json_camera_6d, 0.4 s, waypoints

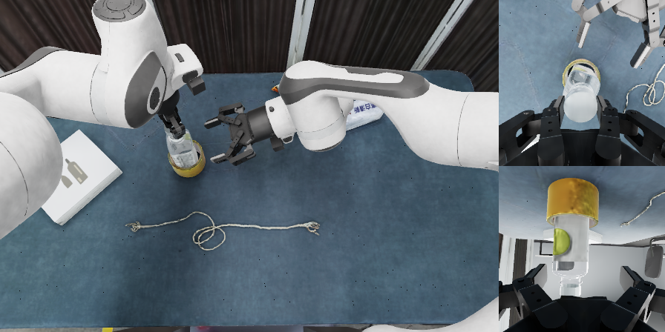R -92 -57 827, -92 31 24, 21 91 -36, 85. L -169 -90 761, 1 37 93, 53 79 -32, 38. Camera 883, 0 -37 -93
{"right": {"position": [-0.092, -0.057, 0.827], "rotation": [0.330, 0.285, 0.900, 0.210, 0.907, -0.365], "gripper": 0.085}, "left": {"position": [-0.169, -0.090, 0.761], "rotation": [0.850, -0.491, 0.190, 0.526, 0.787, -0.321], "gripper": 0.038}}

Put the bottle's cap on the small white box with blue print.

{"right": {"position": [-0.011, 0.040, 0.739], "rotation": [0.329, 0.286, 0.900, 0.210, 0.907, -0.365], "gripper": 0.085}, "left": {"position": [-0.050, -0.120, 0.778], "rotation": [0.982, -0.177, 0.065, 0.189, 0.910, -0.369], "gripper": 0.000}}
